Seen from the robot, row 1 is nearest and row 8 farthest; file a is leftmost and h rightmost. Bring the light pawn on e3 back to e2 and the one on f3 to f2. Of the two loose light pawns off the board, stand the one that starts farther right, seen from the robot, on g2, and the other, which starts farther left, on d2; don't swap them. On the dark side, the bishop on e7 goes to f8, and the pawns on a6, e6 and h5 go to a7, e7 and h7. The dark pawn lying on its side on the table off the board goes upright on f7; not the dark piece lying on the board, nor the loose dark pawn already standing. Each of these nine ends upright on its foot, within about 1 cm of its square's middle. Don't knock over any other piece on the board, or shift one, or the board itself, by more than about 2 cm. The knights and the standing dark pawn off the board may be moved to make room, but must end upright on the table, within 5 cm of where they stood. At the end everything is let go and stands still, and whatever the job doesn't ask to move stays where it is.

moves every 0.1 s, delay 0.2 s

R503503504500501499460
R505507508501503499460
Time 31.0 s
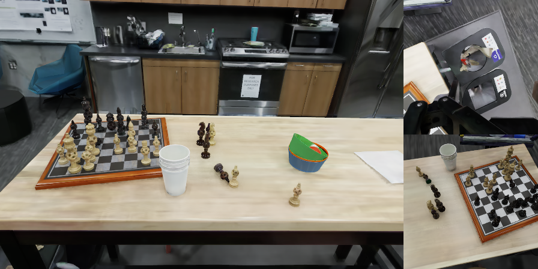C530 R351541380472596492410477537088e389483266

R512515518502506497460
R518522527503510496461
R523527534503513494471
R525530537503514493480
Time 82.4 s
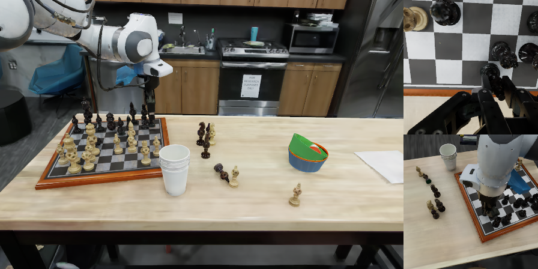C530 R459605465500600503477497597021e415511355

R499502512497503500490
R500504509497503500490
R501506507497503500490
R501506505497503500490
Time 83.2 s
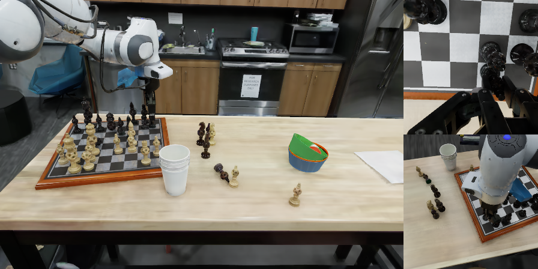C530 R458608469500600502477498597021e415515359

R501499505498503500490
R502499505
R503499504
R503499504
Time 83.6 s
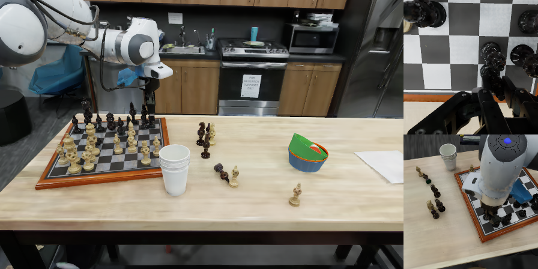C530 R458609469499600500479500598021e416517360

R503499502
R502499501
R502499500
R502499499
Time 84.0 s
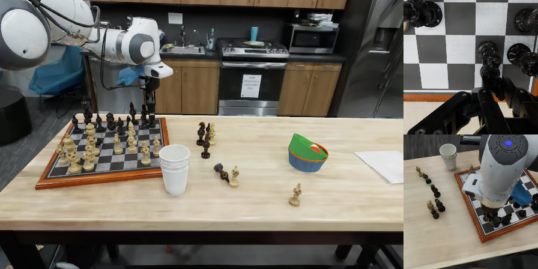C530 R458609470499600499480500598021e416519361

R502499499
R502499499
R502499499
R502499499
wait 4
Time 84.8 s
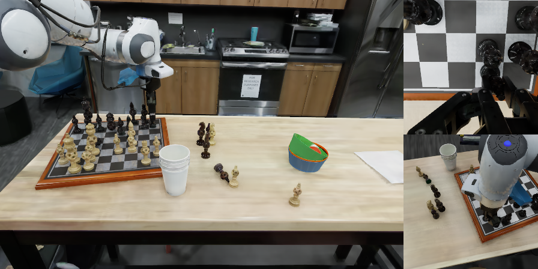C530 R459609470499600499480500598021e416519361

hold
R499498500501499500514
R499498500501499500514
R499492500500499500514
R499486499500499500507
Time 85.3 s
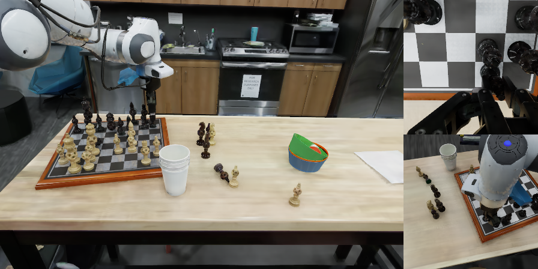C530 R459608470499600500480500598025e416519361

R500469498
R500454498
R508441487499501500500
R516435477
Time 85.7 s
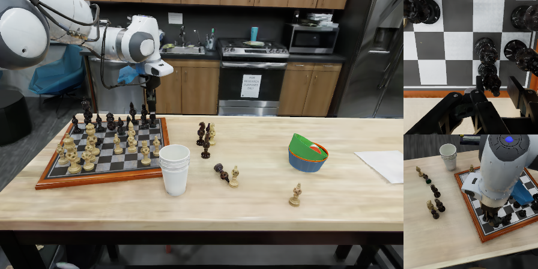C530 R459607471500600501480499598036e416518360

R524449466498502501500
R529464460498502501500
R531480455497501502500
R521492462497500502500
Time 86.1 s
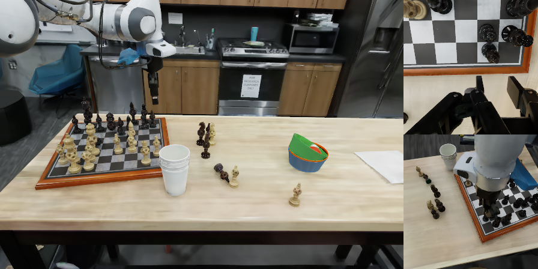C530 R464589468501600503483498598036e416512356

R519498461497500502500
R519500461498499502500
R523501458499499502500
R519500466
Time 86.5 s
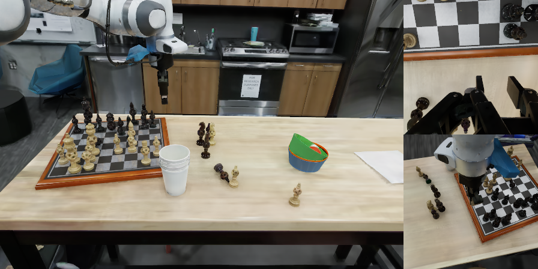C530 R473586458501600501485500599036e418507351

R520501465500500502500
R520502465
R523504462
R518503469501499502500
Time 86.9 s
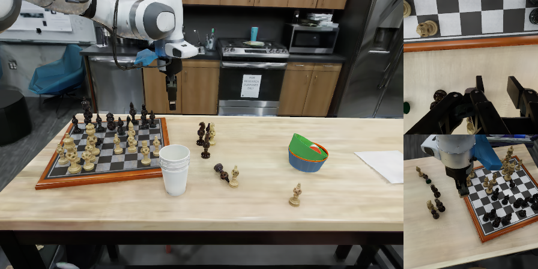C530 R481587450501600499487501599036e419504348

R519504468502500502500
R519504468
R522505465502500502500
R516503471
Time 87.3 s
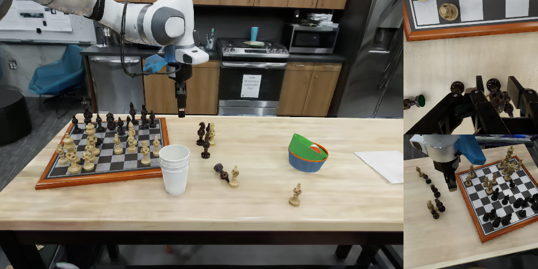C530 R490590440501600498489502599036e421501344

R517503470
R518503470502500502500
R522504467502500502500
R516502474503500502500
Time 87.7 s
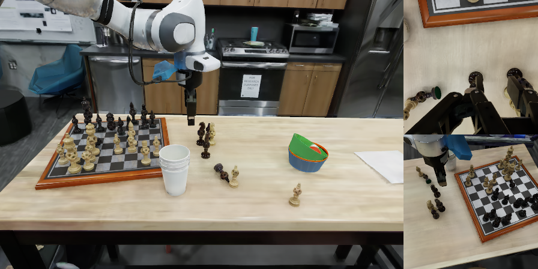C530 R498592431502600498490502599036e423500341

R518503473503500503500
R518503472503500503500
R522504468503500503500
R517503475503500502500
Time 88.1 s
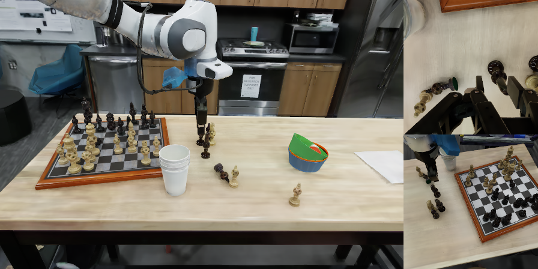C530 R506594422502600497492503600036e425499339

R518503474503500502500
R519503473503500502500
R522504470503500502500
R517502476503500502500
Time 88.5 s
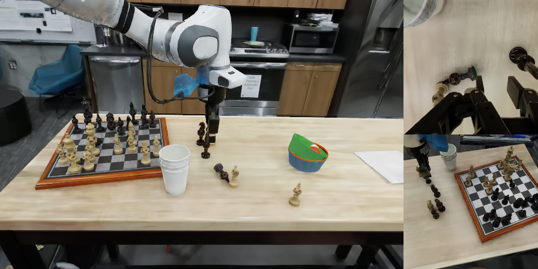C530 R514597413501600497494503600036e427498337

R518503476503500502500
R517503478503500502500
R517504479503500502500
R516504482503499502500
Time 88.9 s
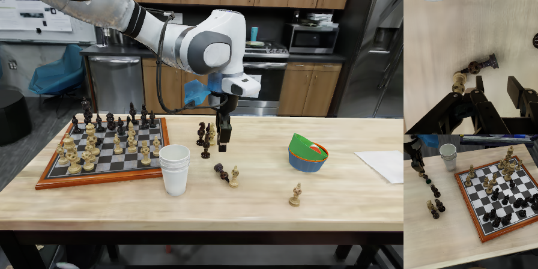C530 R521598404501600497496503600036e429498335

R514504485503499502500
R512504490503499501500
R510504493503499501500
R508504496503499501500
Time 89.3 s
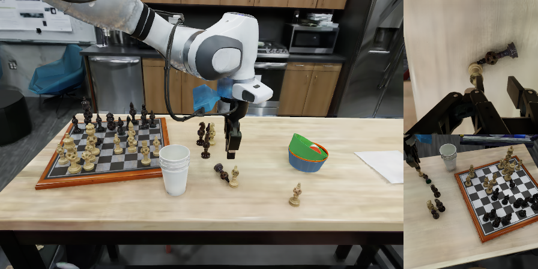C530 R526599397501600498497502600036e431498333

R507504497503499502500
R507504497503499502500
R508504497502499501500
R508504497
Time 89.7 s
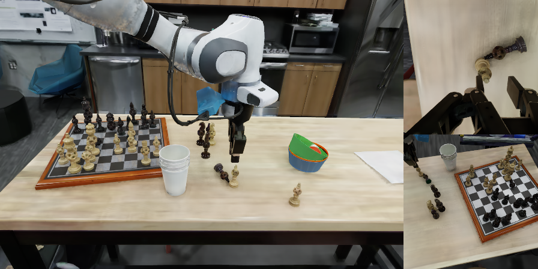C530 R528600395501600498498502600036e432498332

R506503500502498501500
R504503502502498501500
R503502503503498501500
R503502504503498501500
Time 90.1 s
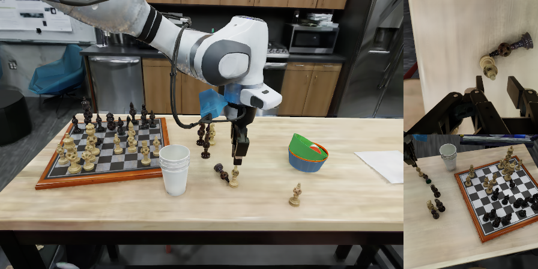C530 R530600393501600498498502600036e432499332

R503502504503498501500
R502502504502499501500
R502502503
R502501503
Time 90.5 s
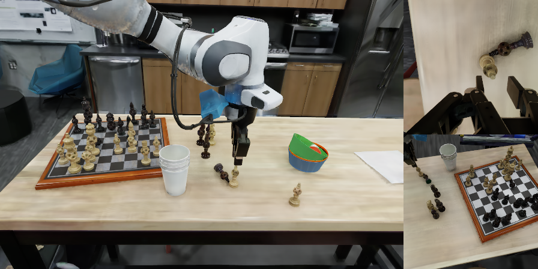C530 R530600393500600499497501600036e433499332

R501500503
R501499503
R501499503
R501499503
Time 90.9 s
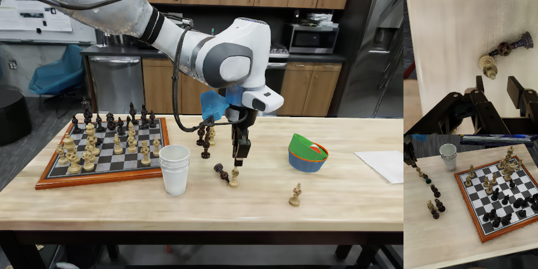C530 R530601393500600500497500600036e433499332

R501499502
hold
hold
hold
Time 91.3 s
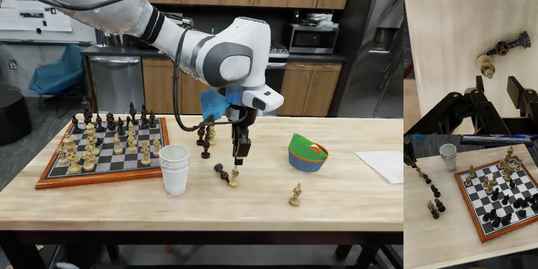C530 R530601394500600500497500600036e433499332

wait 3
R498506499
R497512498
R497522498
R497529498
R498531499
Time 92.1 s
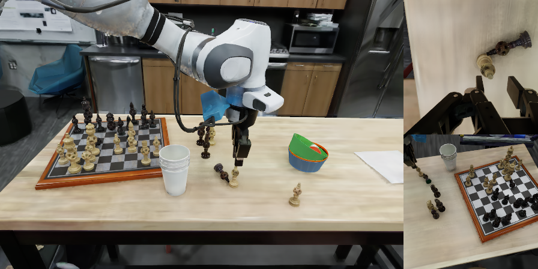C530 R530602394500600500497500600036e434500333

R498529499
R498523499
R498516498
R497509498
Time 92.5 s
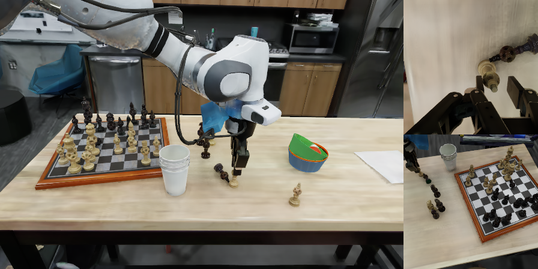C530 R530610394499600499497501600036e435502335

R497504498
R497501498
R497501498
R497500498502499499465
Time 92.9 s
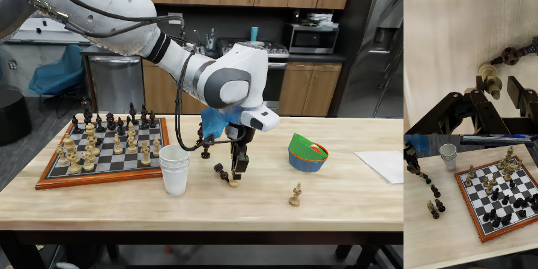C530 R531613394499600498497502600036e436504336

R497500498502499499465
R496500498501499500468
R495498497501499500478
R495492497501500500479
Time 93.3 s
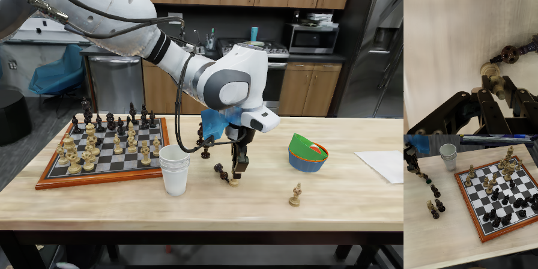C530 R531614394500600499497501600022e436504336

R495486497500500501479
R496473498500500501479
R497461499
R497466498
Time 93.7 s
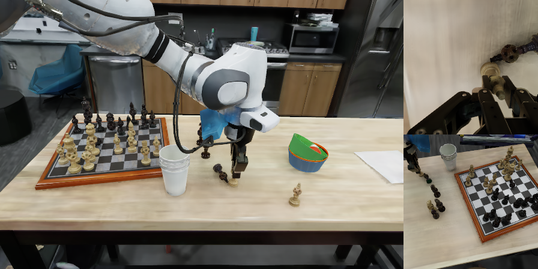C530 R530613394500600500497500600021e436503335

R497475497
R498486496
R499495495497500501490
R500498495497500501490
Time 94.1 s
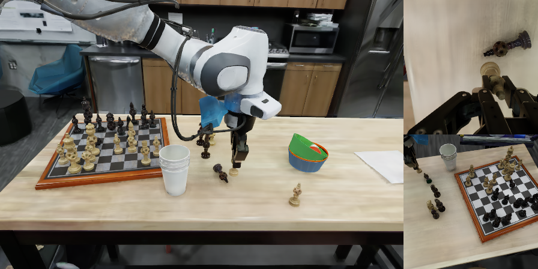C530 R530604395501600503497497600021e433499333

R501498496
R502497497
R504497498
R504497499
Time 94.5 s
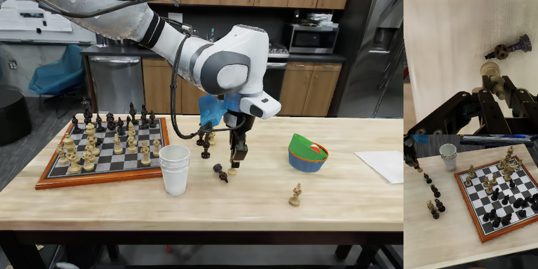C530 R529604394499600502497498600021e433499332

R503498500
R502500501
R501501502
R500502502
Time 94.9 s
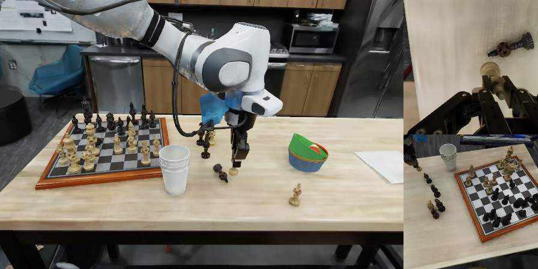C530 R530603393499600501496499600021e433499332

R500502502
R500502501
R501502501
R501502500
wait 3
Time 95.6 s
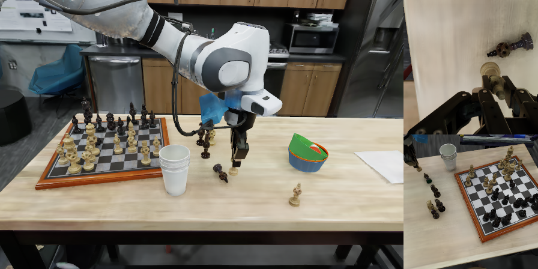C530 R529603393499600500496500600021e433499332

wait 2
R500493501
R500487500
R500473500
R498460499
R494443499
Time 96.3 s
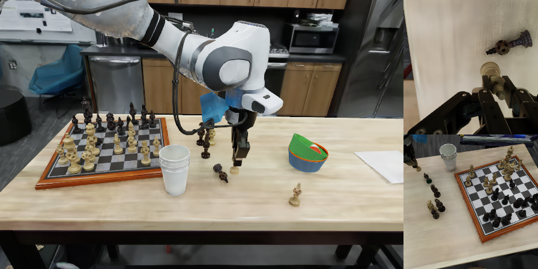C530 R530603394500600500497500600021e433499333

R490430499
R473432502
R457438505
R446459507
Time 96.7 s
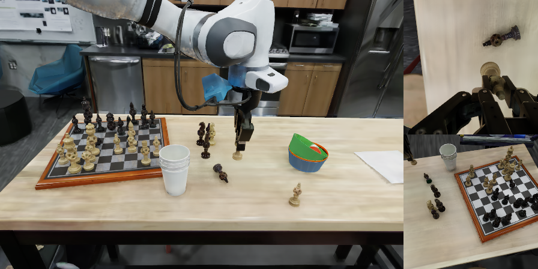C530 R531588394500600499497501600021e431497331

R440476506
R438490504
R452498498
R452502498
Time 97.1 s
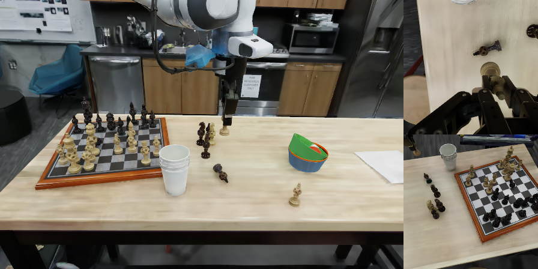C530 R520574399501600499497501600021e424491326

R451503499
R446504502
R456503502503499500490
R454503503503499499490
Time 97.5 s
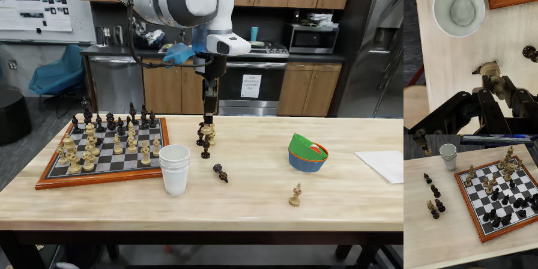C530 R508574400499600498498502600021e419488323

R453505502503499499490
R447507504503499499490
R457505502503499499490
R455505502503499499490
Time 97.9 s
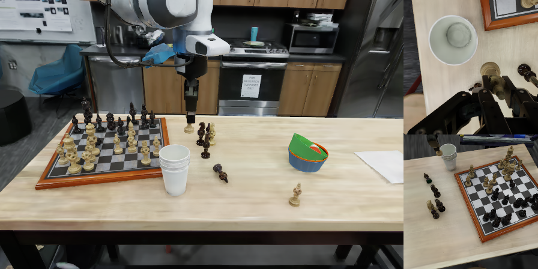C530 R497575402499600497498503600021e415485320

R454505502504499499490
R449507503504499499490
R458505501504499498490
R456505501503499498490
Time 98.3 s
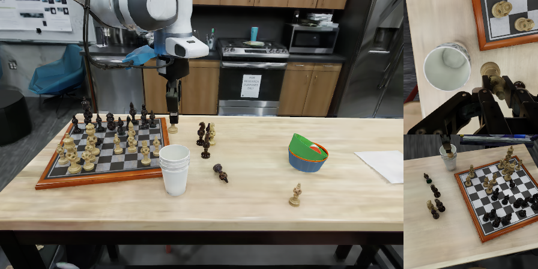C530 R485577405498600497498503600021e411483317

R454505502503499498490
R449506503503499499490
R459505501503499499490
R458506501503499499490
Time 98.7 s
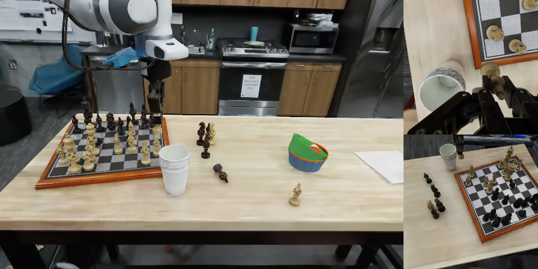C530 R474579407499600497498503600021e408482314

R457507501503499499490
R451508503504499499490
R460506501504499498490
R459508501503499498490
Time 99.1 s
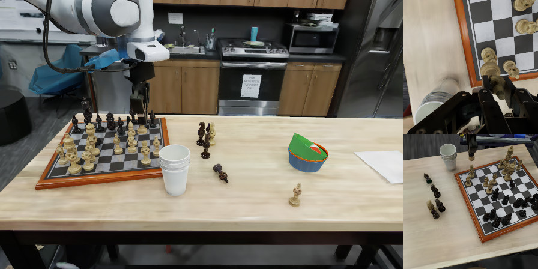C530 R463581409498600497498503600021e405481312

R458511500503499498490
R453514501503499499490
R463511500503499499490
R464515500503499499490
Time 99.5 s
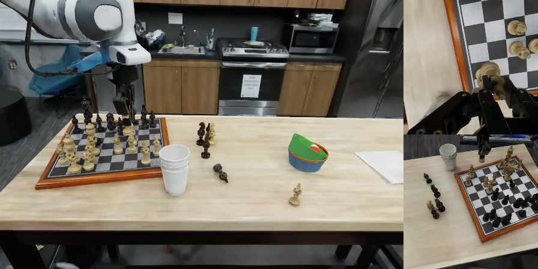C530 R452584412499600497497503600021e403480311

R464519500504499499490
R461524500504500499490
R463531500503500499490
R468533499
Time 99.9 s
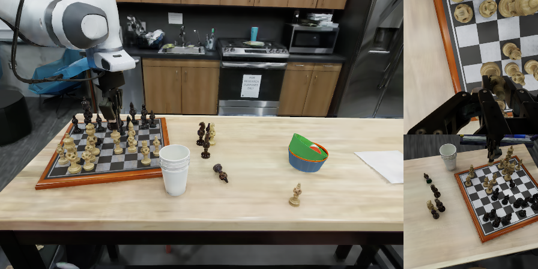C530 R443588413499600497497503600021e402480311

R476532499
R485525498
R491522498
R494520498
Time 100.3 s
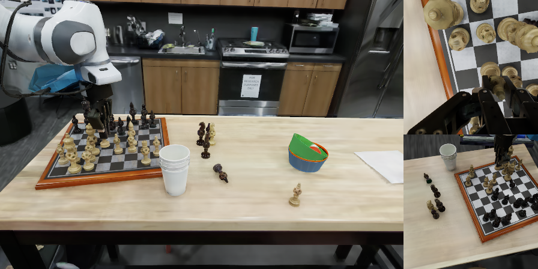C530 R434597414499600498497502600021e401481312

R495518498
R494517498
R494515498
R494511499
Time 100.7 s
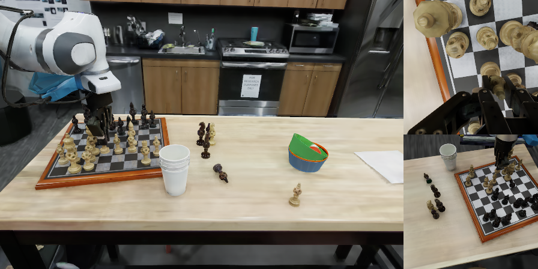C530 R433602414499600498498502600021e401481315

R494510498
R495511498
R495512498
R495511498
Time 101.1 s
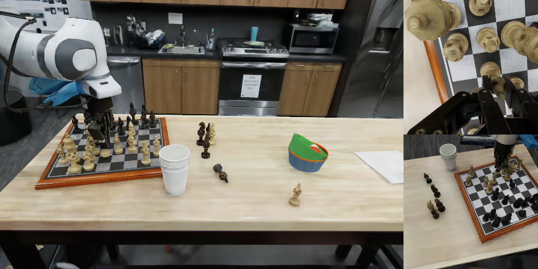C530 R433605414499600498498502600021e402482316

R495508498
R495505498
R495503498
R495503498
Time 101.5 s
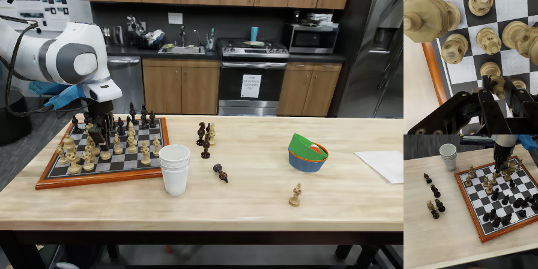C530 R433607414499600498498502600021e402482317

R495502497
R496501496
R498498496
R500496497
